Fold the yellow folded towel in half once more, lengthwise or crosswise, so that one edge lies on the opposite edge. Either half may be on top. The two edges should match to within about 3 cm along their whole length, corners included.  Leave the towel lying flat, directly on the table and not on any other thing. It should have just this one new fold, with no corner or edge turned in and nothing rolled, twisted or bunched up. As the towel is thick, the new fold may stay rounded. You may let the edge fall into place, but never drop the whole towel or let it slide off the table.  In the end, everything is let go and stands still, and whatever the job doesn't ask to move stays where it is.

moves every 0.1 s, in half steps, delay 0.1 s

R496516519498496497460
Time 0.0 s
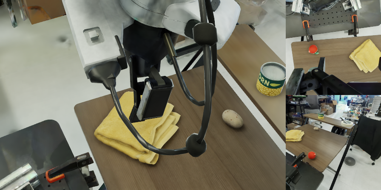C547 R493610353476597509467484593089e397524310

R491530537496492493460
R487548559493486490460
R485558573491484487469
R487556567491486487480
R488558564490488485490
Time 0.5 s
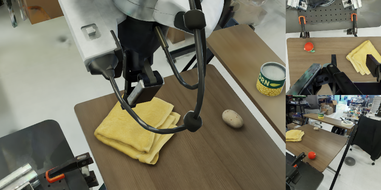C547 R491616362479598505459486590050e398524311

R491558562492488484500
R491560564490486482500
R494544545491490487500
R493546546491490487500
R496550551490490485500
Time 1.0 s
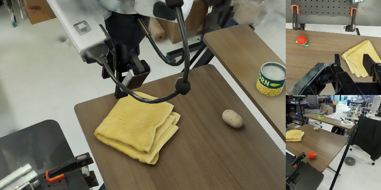C547 R488626374486599500450493587044e400524314

R494558559490486482500
R495546547491490487500
R493548551491490487500
R497552553493490486500
R496560561492486484500
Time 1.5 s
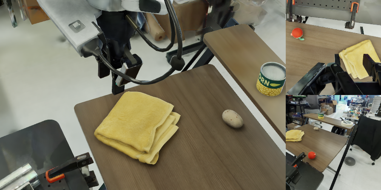C547 R486635384493600495443500582044e403524318

R497548548494490487500
R495552549492490488500
R497554553493488486500
R496562561492486484500
R496548551494490487500
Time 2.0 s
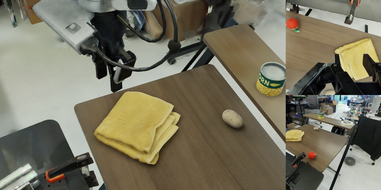C547 R484645393500600490436508577044e409524323

R495554554494490487500
R499556556493488486500
R501562565493486483500
R501548555495490489500
R499554559495490489500
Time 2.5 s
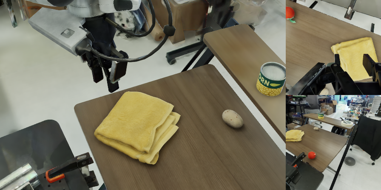C547 R481655402509599486431516570044e415526331

R503558561495490489500
R503566568494486485500
R503552558497490488500
R500558560495490489500
R503562561497490488500
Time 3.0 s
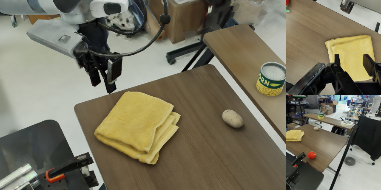C547 R479666410516597483426523563044e423529339

R503570568495486486500
R502556557498490489500
R503562558495490489500
R507566560495490486500
R508574565494486485500
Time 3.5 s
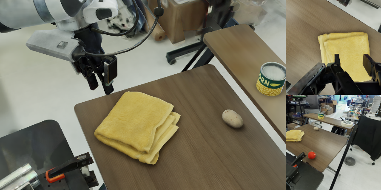C547 R477677419523595481423530556044e430535348

R507560553497490488500
R507564553497490488500
R509568557495488486500
R510570558494488485500
R509560552495490486500
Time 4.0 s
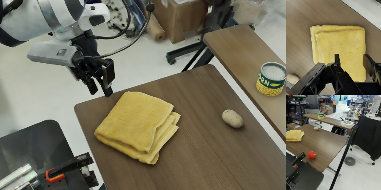C547 R475689426531593480420537548044e435543359

R510556547495492486500
R513546540495492486500
R515538536495494486500
R515532533497494488500
R515526529498496489500
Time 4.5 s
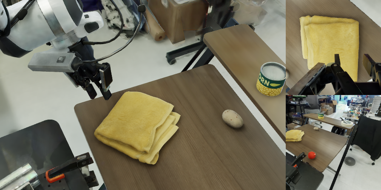C547 R473699433536591480419541542044e436551368

R517520525498496489500
R516516520498498489500
R515514519498498489500
R513514520498498489500
R513514520498498489500
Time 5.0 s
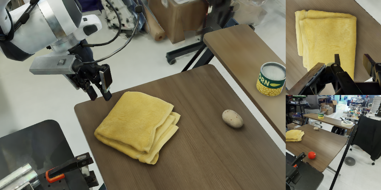C547 R473703436538590480419543539044e436555372

R514508517499498491500
R516504513499500491500
R516500509499500491500
R517496508500500493500
R514496507500500493500
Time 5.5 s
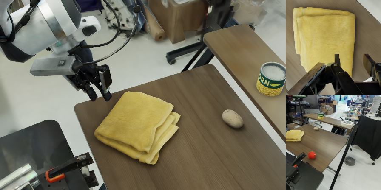C547 R473705437539590480419544538044e436557374

R514496507500500493500
R512496507500502493500
R508498504
hold
hold
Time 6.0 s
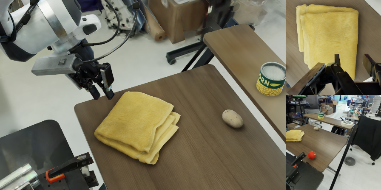C547 R475704438542588480420547538044e436558374

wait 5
R506518498
R513538498
R519556499
R518566502
R512556507
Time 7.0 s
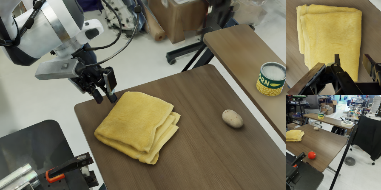C547 R477708437543587478421549538044e437560376

R507550510
R502542511
R502536511
R500532510
R500526510
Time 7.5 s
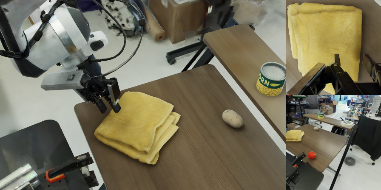C547 R479716436543587478421549538044e439566379

R500524510504498502478
R498524508504498502478
R497520509504498502481
R497518509504498502469
R496522505505498504477
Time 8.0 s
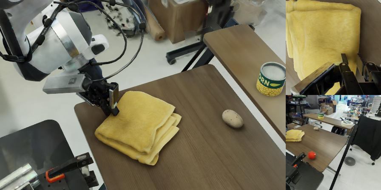C547 R479719436544587478421549537021e439568380

R496520505505498504480
R497520502505500504489
R497516502502500503490
R497516502502500503490
R497516502
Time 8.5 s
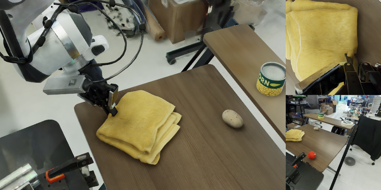C547 R479720437544587479421549537009e439569380

R497516502
R497514502
R497514502
R497514502
R497514502
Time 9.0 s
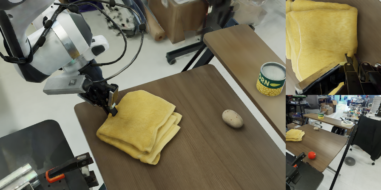C547 R479720437544587479421549538009e439569380

R496514501
R496514501
R496514501
R496514501
R496514501
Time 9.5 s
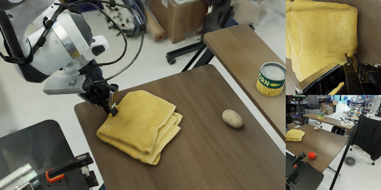C547 R479720437544587479421549538009e439569380

R496514501
R496514501
R496514501
R496514501
R496514501
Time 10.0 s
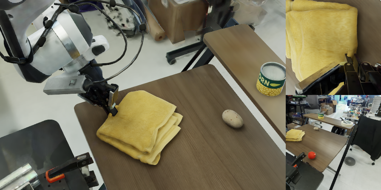C547 R479720437544587479421549538009e440569380

R494496502506500513491
R491478504510500522491
R493448500518500536491
R493418493521500549491
R505394479523498555491
R516378470524498554491
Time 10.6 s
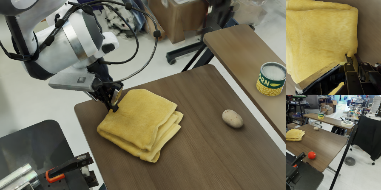C547 R480717440530594486416533542009e445566375

R517386464523496548491
R511402463518496541491
R494432470512494528491
R480456482507494517491
R471472489504494509491
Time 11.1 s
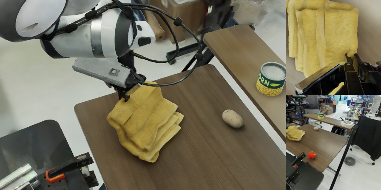C547 R488703436506600497411507545009e456558357

R468478493502494506491
R474476494501496504491
R480476492
R487476492
R493480490
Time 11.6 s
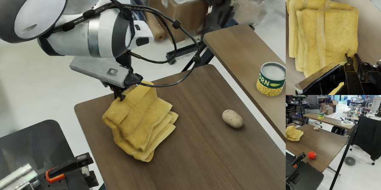C547 R484702436503600498410504544009e456556356

R497486492
R501494494
hold
R501506502
R499506503
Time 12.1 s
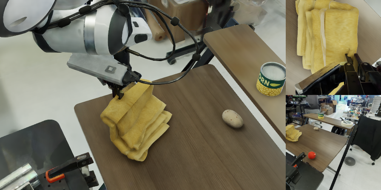C547 R484699434504600498410504543009e454554355

R501506504
R501506504
R501506504
R501506504
R501506504
R501504504
R502504506
R502502506
R503502505
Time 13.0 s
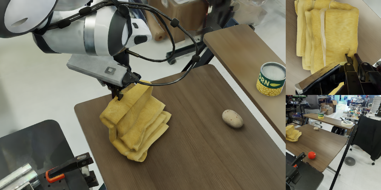C547 R483699434503600498410504543009e454554355

R503500505
R503500505
R502500503
hold
hold
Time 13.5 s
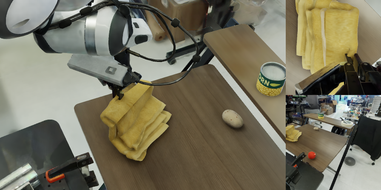C547 R484700435503600498410504543009e455554354

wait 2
R505498497506502508491
R511496495510506518491
R518494490517508532491
R526494485521510539491
R529496483525512544491
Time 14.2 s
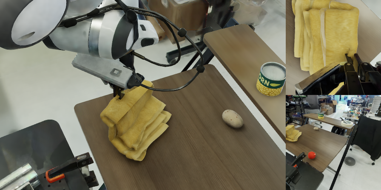C547 R485699435494600503412494546009e458556350

R529500483526512545491
R523502484527512547491
R518502488527512547491
R515502490527510547491
R515500490529510546491
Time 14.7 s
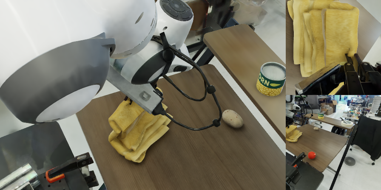C547 R491698430470593521422463551009e471563334

R515502490531510546491
R515502490533512545491
R517504489533512545491
R517504489536512546491
R517504489536512546491
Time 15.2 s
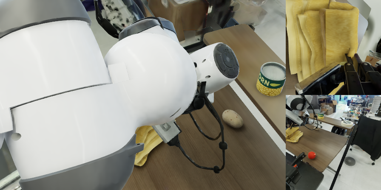C547 R496699426450577539440436548009e480576319

R517506489538512545491
R517506489539512543491
R515506490537510540491
R509502496530508530491
R510502500527504525491
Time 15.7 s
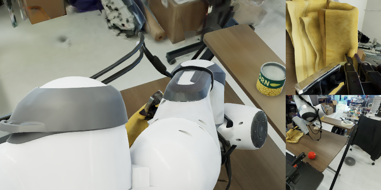C547 R500701422438553558462415537009e484593306

R509504499522500521491
R511508498521498520491
R511508498518498516491
R512512497518498516491
R511514495518500516491
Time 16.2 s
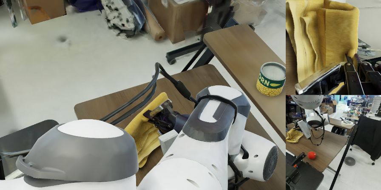C547 R502701420433537564474407526009e484605303

R511516495516500516491
R508516497512500511491e502532521
R504514499506498505491e502518521
R502516499
R497516499
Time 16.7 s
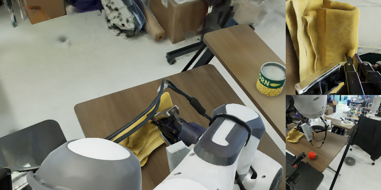C547 R504701420431525568483403518009e484612303

R496516501
R494516499
R495514496
R497514495
R498514494
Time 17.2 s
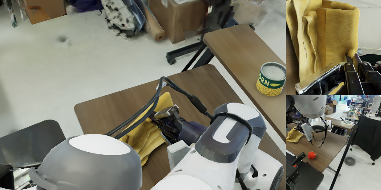C547 R504701421430524567483403517009e484613305

R500514493
R500512493
R504502488506500505491
R509490482515500514491
R518488476517500518491
R523486473517500518491e500528517
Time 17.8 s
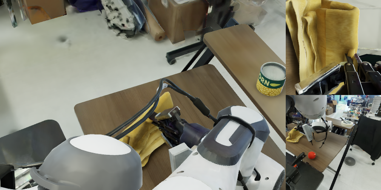C547 R504701419429521568485402515009e484614305

R532486469511500512518e502512521
R540484466504500507518
R551476454493498493526
R554470441484496484516
R537470448484496487507
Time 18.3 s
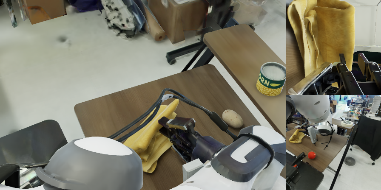C547 R512701413431516570488401511032e484616307

R532460437477494480509e504398488
R529454429469494475509e498374482
R514462439471494479506
R507444447465494473523
R498432451461496471523
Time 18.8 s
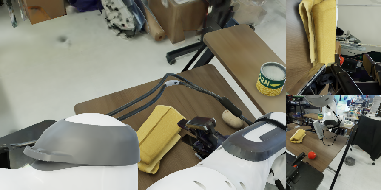C547 R523694405434532568475405521046e484603306

R485418457455496465540
R478408457451496463532
R464412461450498466522
R456420467451498468512
R451452468464500479500
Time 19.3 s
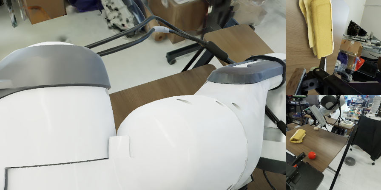C547 R528679403443558559456418537088e480579306

R454482468472500487500
R460504466481502496500
R467516469486502500500
R474518472488504501500
R478516474489504502500
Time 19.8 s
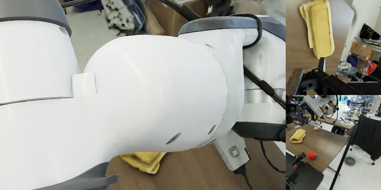C547 R525673402448568552449426544089e475566308

R479508480491502501500
R480500489494500502500
R487494499
R491494504
R498496504
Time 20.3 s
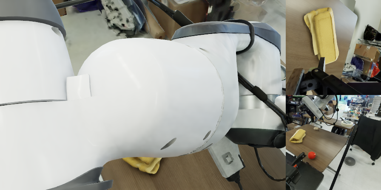C547 R522675399448569550450428548089e474565306

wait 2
R503502501
R503502501
R502502503
R502502503
R502502503
R502502503
R502502503
R502502503
R502502503
R502502503
R504502502
R504500502
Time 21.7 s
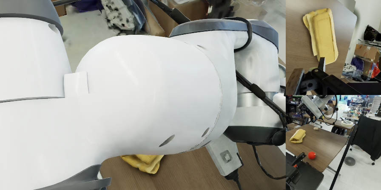C547 R522675399448569549450428548089e474564306

R504500502
R504498502
hold
hold
hold
